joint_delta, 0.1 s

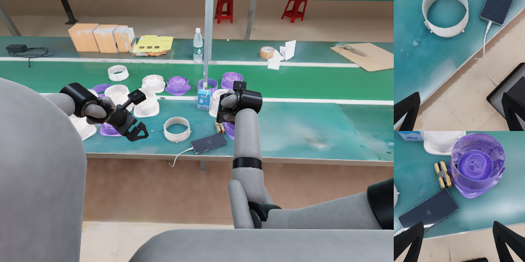R joints 7 -29 -9 -108 -16 73 17, 602 -75 200, 61 -9 -79, -17 -99 -1, 75. L joints -43 62 -52 -94 44 32 -28, 545 268 199, 37 -37 -85, -70 -71 0, 89. Torso joints 720. Base. Camera 66 60 689, 69 0 -72, 0 -100 0

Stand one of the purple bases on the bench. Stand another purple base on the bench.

R500500500500500500500499 B510498500
